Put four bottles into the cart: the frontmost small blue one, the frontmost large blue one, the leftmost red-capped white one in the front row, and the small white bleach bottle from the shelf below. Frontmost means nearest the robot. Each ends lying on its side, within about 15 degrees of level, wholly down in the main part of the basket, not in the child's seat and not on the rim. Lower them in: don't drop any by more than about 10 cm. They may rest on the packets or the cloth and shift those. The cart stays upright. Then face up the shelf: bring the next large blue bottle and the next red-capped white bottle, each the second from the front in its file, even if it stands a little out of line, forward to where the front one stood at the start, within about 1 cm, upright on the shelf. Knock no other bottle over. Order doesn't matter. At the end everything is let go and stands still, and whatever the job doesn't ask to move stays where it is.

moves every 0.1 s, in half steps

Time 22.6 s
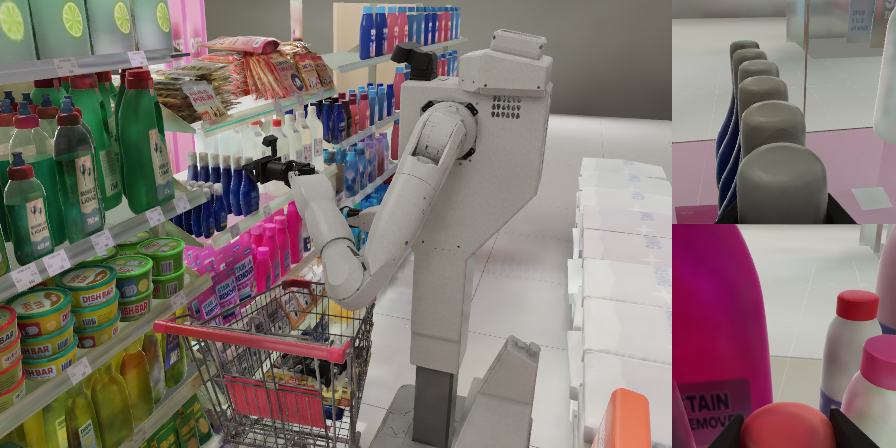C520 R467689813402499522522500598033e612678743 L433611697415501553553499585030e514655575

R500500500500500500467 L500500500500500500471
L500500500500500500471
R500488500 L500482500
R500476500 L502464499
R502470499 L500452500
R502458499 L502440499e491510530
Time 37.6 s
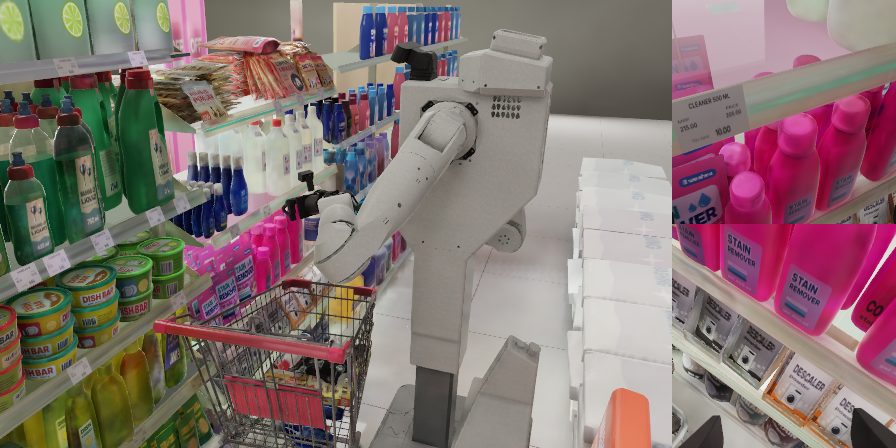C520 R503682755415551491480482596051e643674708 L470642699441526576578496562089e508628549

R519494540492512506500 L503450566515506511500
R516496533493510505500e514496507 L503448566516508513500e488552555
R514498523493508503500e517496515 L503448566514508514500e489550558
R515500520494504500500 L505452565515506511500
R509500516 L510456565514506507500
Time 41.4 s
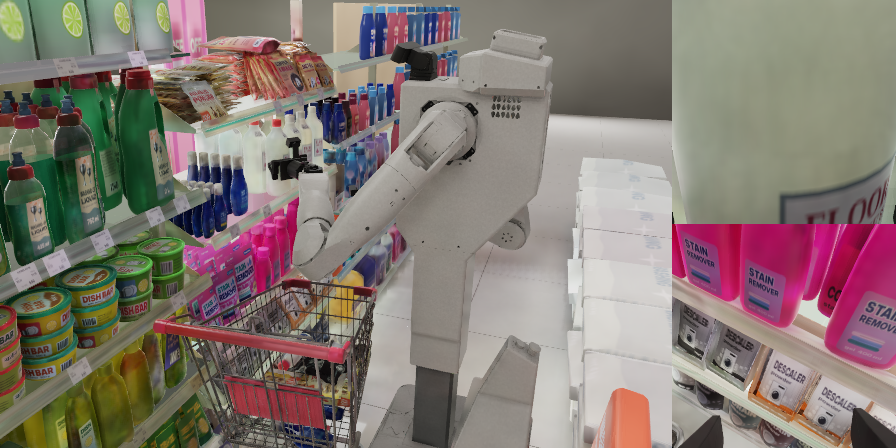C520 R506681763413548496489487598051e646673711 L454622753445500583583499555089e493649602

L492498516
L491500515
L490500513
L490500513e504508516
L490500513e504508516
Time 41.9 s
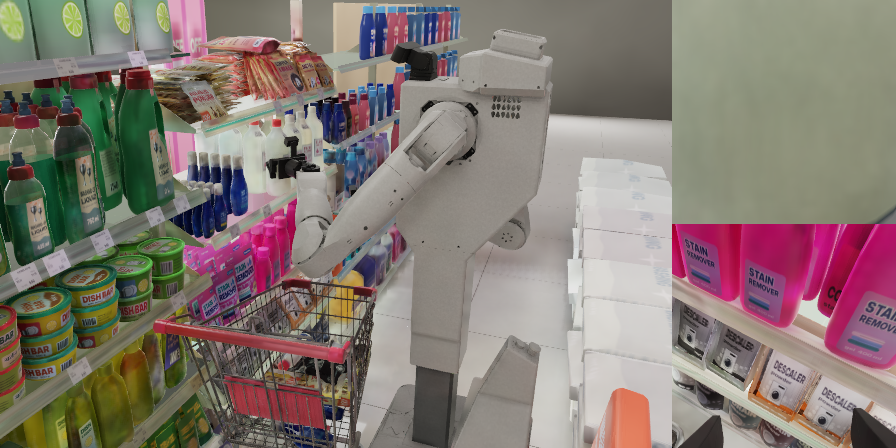C520 R506681763413548496489487598051e646673711 L452622756445500584584500555089e493649605

L495502509
hold
hold
hold
L499500498500500500460
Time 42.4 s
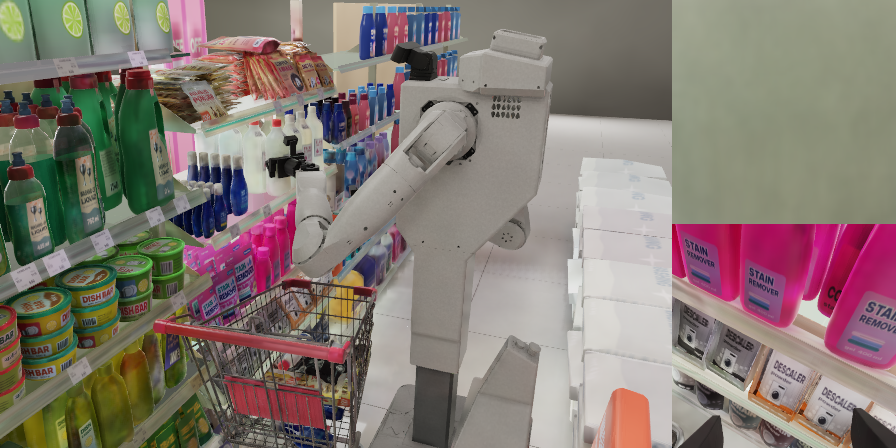C520 R506681763412548496489487598051e646673711 L452622757445500584584500555086e493650607

L500502500500500500460
L502502499500502500460
L502500499500502500460
L502500499499500498460
L500484500
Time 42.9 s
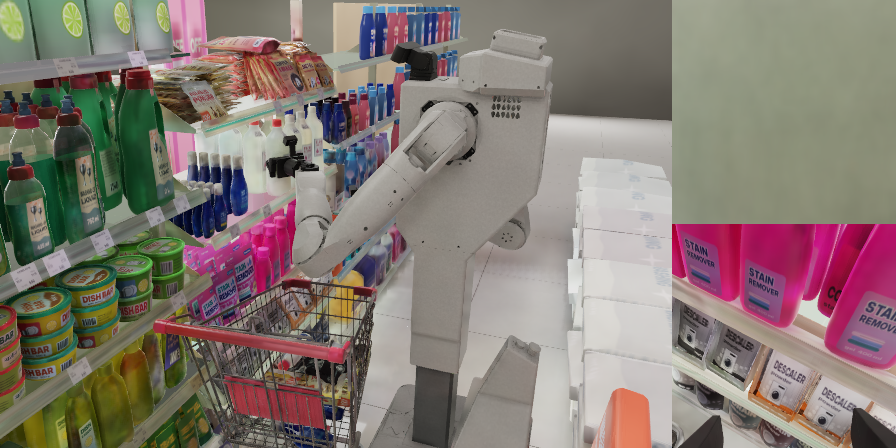C520 R506681763412548496489487598051e646673711 L452622757445500584584500555082e493650607

L500466500
L502454499
L504444498
L503448501506500504490
L503452501509502505490
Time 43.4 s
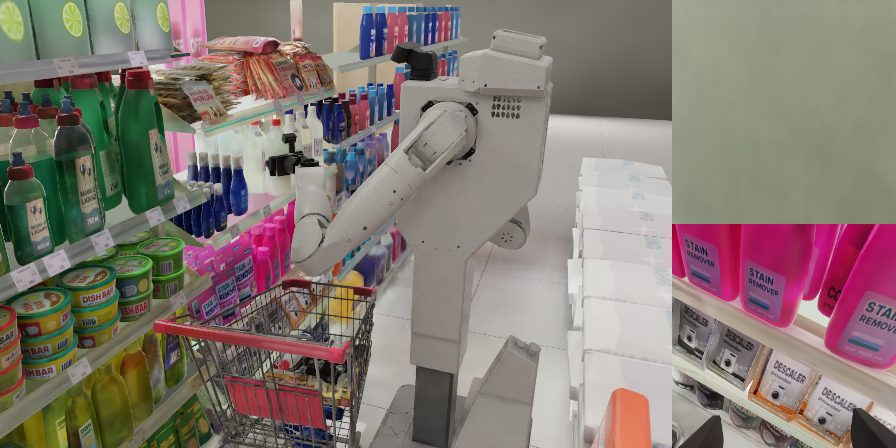C520 R506681763413548496489487598051e646673711 L452622756445507583583500555082e492649607

L503452503510502504490
L503452503510502504490
L503452503510502504490
L503452503510502504490
L503454501509500505490
L503458501509500505490
L501470502506500504490
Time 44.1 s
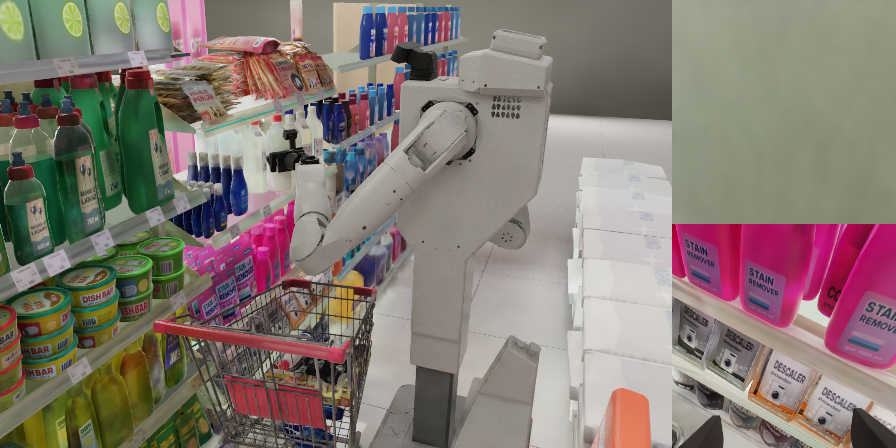C520 R506681763413548496489487598051e646673711 L453617757446503584584499554082e491648608

L496486502
L492500497
L494504496
L494502496
L495502498
L497504497
hold
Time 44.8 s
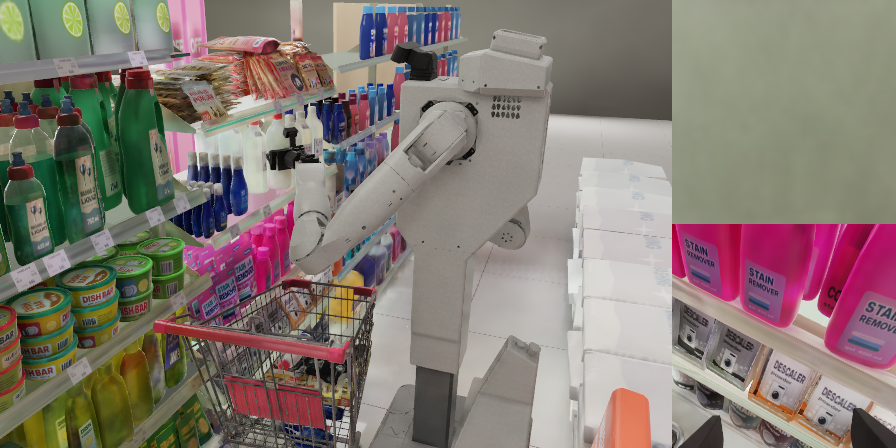C520 R506681763413548496489487598051e646673711 L452616757446502584584499554082e491648608

hold
hold
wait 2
L517494482
L530488462
L544490445
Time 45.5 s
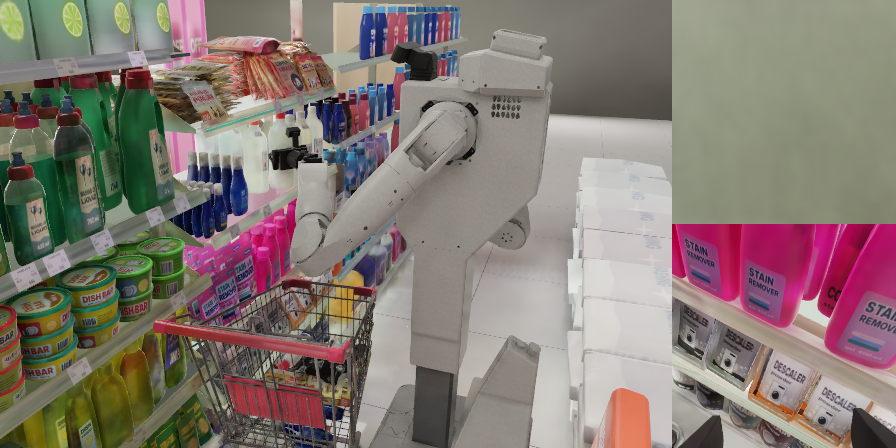C520 R506681763413548496489487598051e646673711 L456614753446502584584500554082e492648604

L547498440
L542506444
L542510444e532514446
L545506441e535514444
L548504439
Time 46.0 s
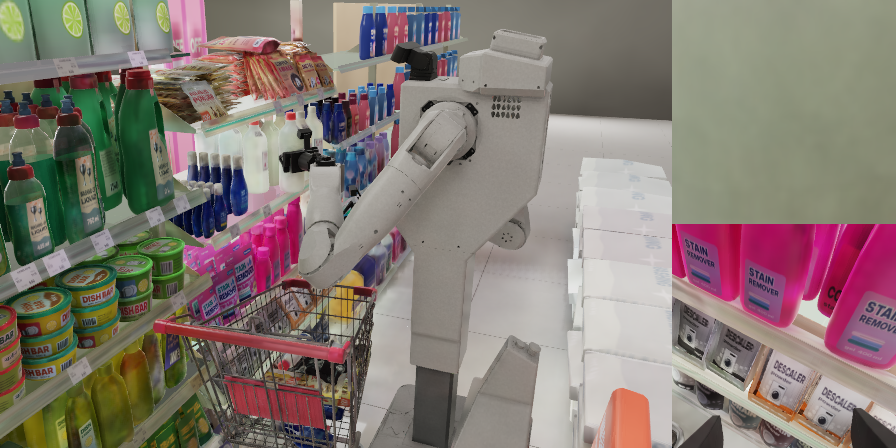C520 R506681763413548496489487598051e646673711 L466613738445502584584499555082e498650591

L538508456
L532512457
L531510450
L529524438493500494490
L519542436487500490490
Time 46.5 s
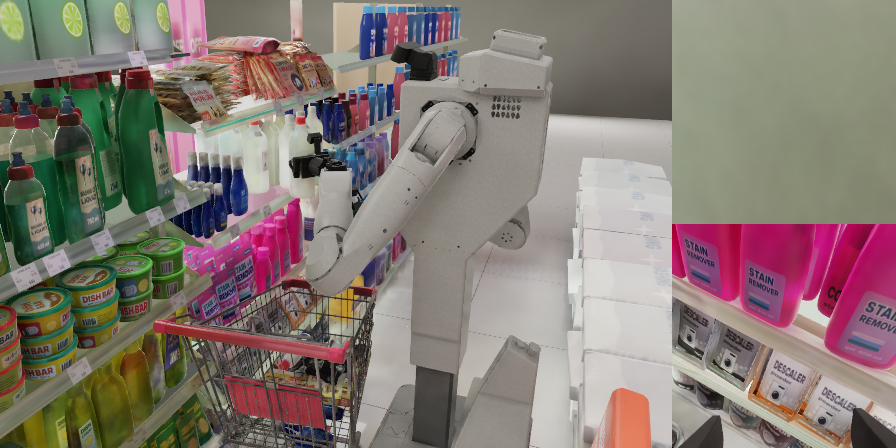C520 R506681763413548496489487598051e646673711 L474615726446505584584499554082e503648577

L508554436483498490490e531484429
L503560438483498490490e532482431
L506562441484500487490
L507562443482502488490
L504560442482500488490
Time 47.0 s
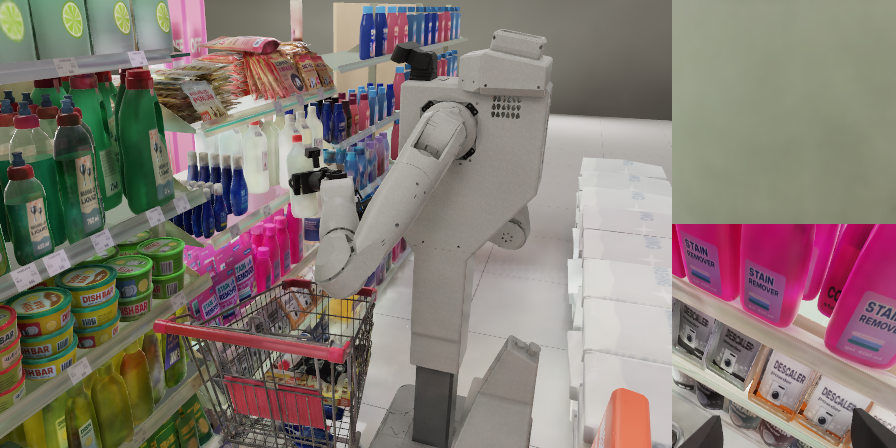C520 R506681763413548496489487598051e646673711 L474628712446521582583499555082e509641561

L501558439482500488490
L503558440482500488490
L503562440480500489490e526462442
L503562440482500488490e525462446
L506562441482500488490
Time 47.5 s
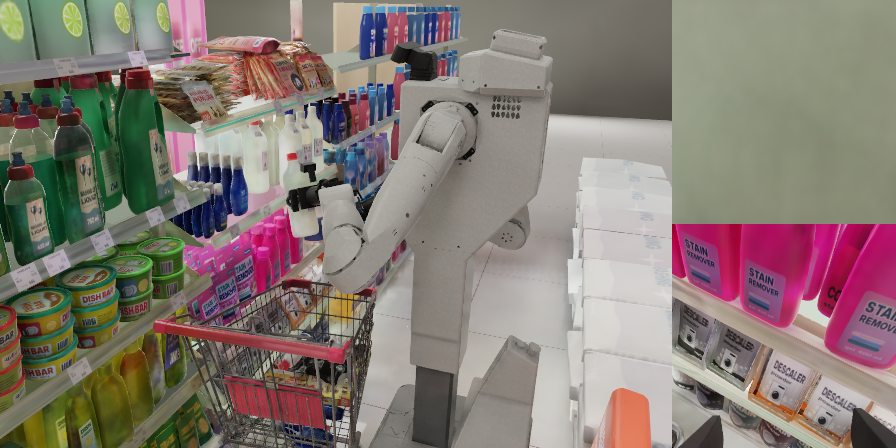C520 R506681763413548496489487598051e646673711 L473640698448536577583499556082e514631548

L509564442481500486490
L505562439481500486490
L503560438482500488490
L503560438482500488490
L500562437481498486490
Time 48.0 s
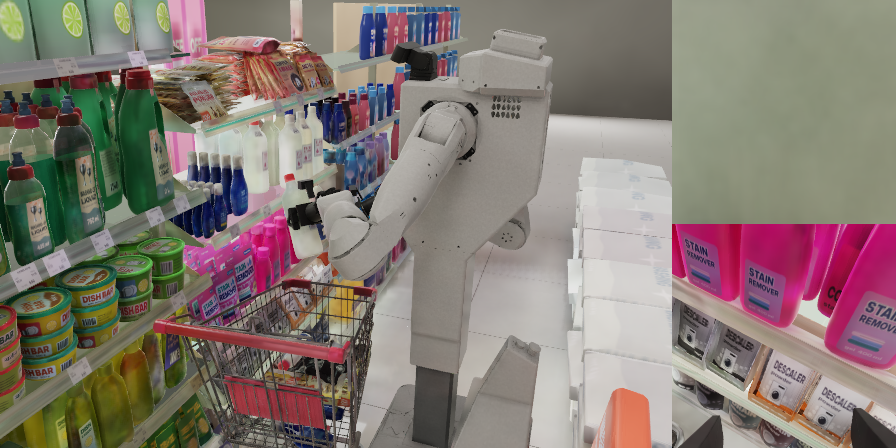C520 R506681763413548496489487598051e646673711 L474653684453551572583499556082e517619538

L500562437481498486490
L500564437481498486490
L502566436479500487490
L505568438479500487490
L505570439479498485490
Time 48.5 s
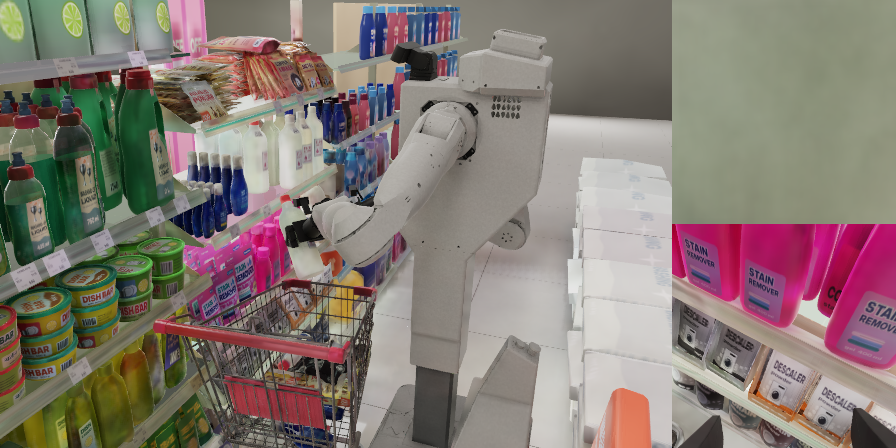C520 R506681763413548496489487598051e646673711 L474665671457564563583500556082e519609532

L505574439478498483490
L507574439478498483490
L508574440478498483490
L511576442478498483490
L509578442478498483490
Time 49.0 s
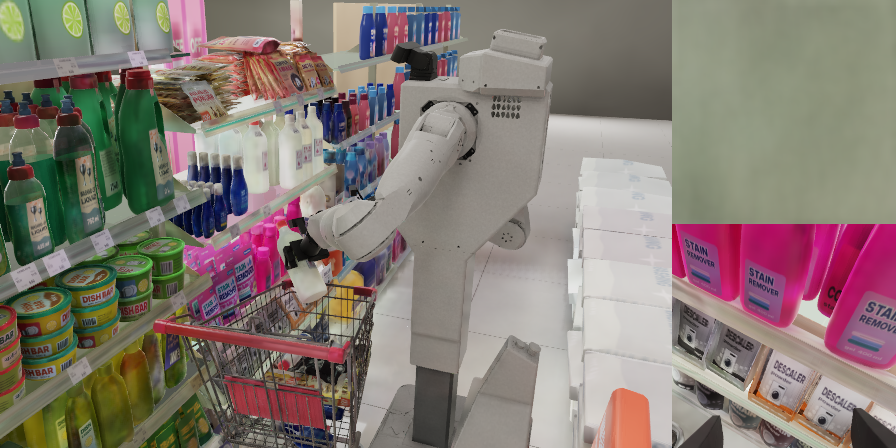C520 R506681763413548496489487598051e646673711 L474679659464578552583500556082e520606530

L511578443477498481490
L511578443477498481490
L512578445477498481490e512520502
L514580449477500481490e510528504
L520584453476500479490
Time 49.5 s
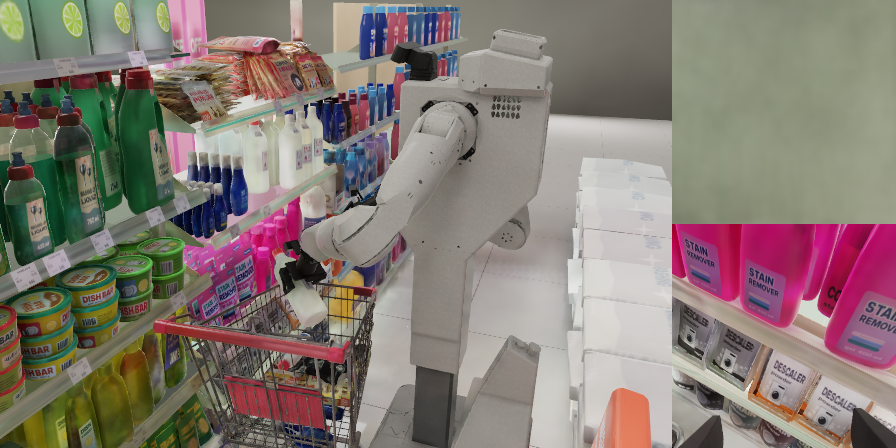C520 R506681763413548496489487598051e646673711 L473693649471587539582502557082e521609530

L524584453476498478490
L520580455476498479490
L515576457479498481490
L514576455477498481490
L515578453475498482490
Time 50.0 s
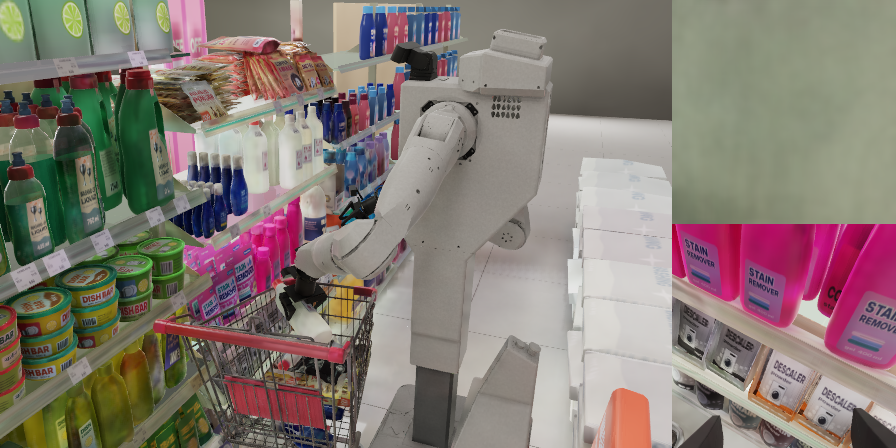C520 R506681763413548496489487598051e646673711 L476712639484596522582501557082e521618534

L520580453475500480490e484522519
L520578455476500479490e479518522
L515576453476496479490
L501572450476490484490
L504572451477490486490
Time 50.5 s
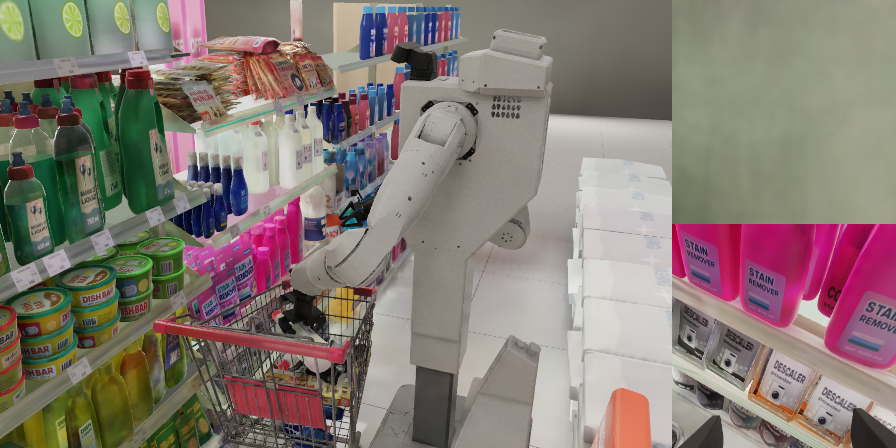C520 R506681763413548496489487598051e646673711 L477729631493600505580503560082e518624540

L518574454480486482490
L517572456481480486490
L511574454479478491490e488524524
L524578453482476488490e488522522
L525576455484470487490
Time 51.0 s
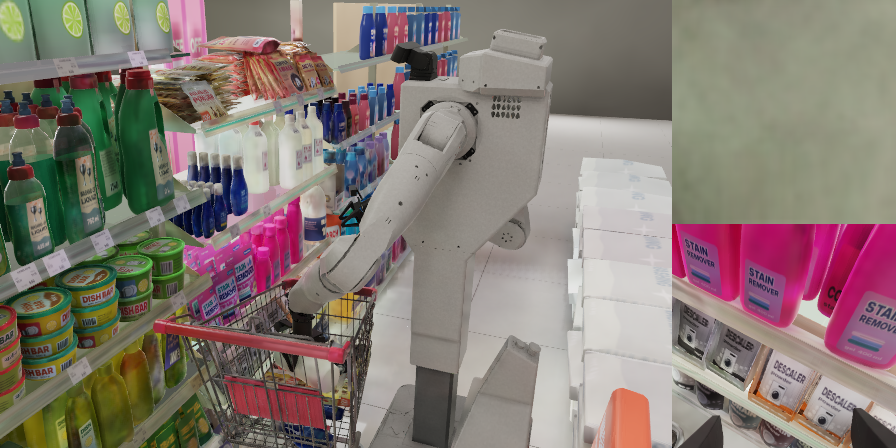C520 R506681763413548496489487598051e646673711 L478746624499600494568505574082e515630546

L516578450482466494490
L512578450484464498490
L527576454487464495490e504528520
L538572456488470492490e501522519
L530554462490480491490
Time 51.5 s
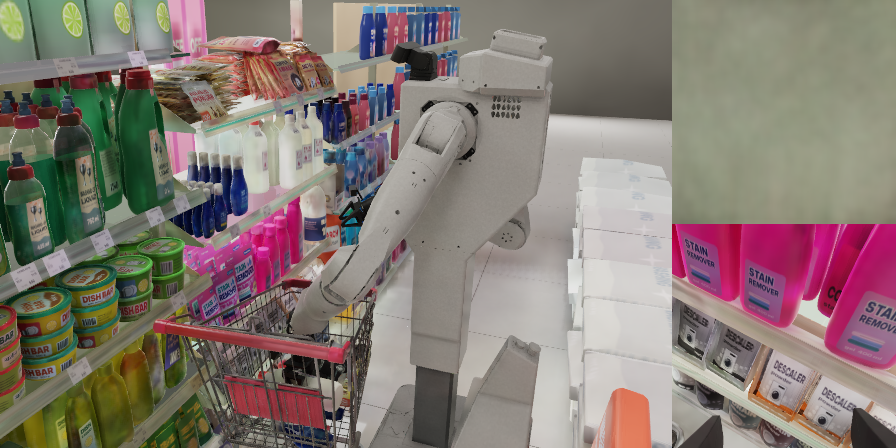C520 R506681763413548496489487598051e646673711 L478761618499599486543513589082e516638551

L519540466491482493490
L514534466490484496490
L520534466491486493490
L530526468492494490490e495500504
L535524470494496490490e493496503
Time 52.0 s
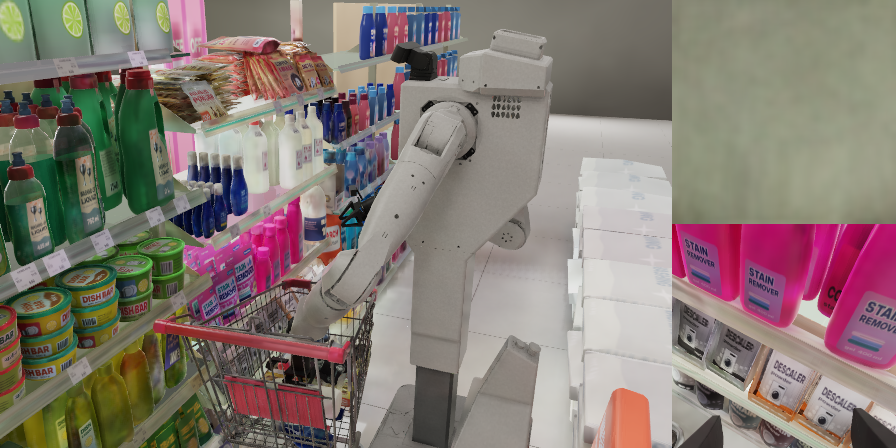C520 R506681763413548496489487598051e646673711 L477767616498599483532517593082e517642555

L523520471494494490490
L511518469492492492490
L510518468491492495490
L518520471493494494490
L525520472494494492490
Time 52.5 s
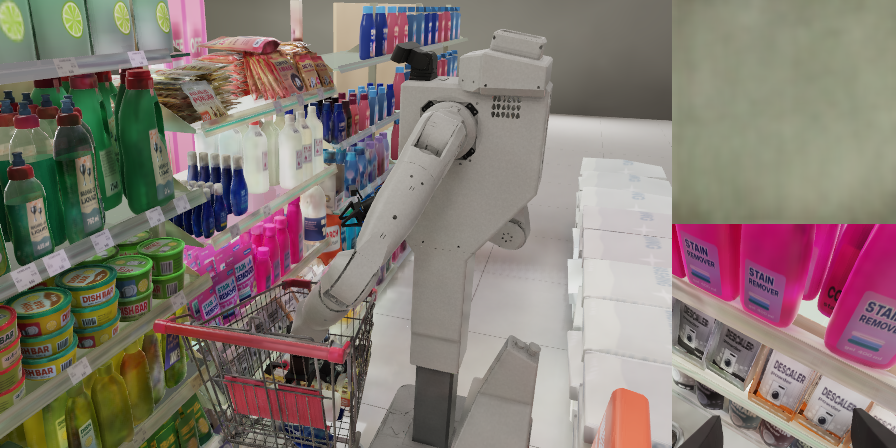C520 R506681763413548496489487598051e646673711 L475770615498598482525518595082e516642556

L532518472494498490490
L532514474494500490490
L530510473494500490490
L527508472494500490490e496494495
L525508470494502490490
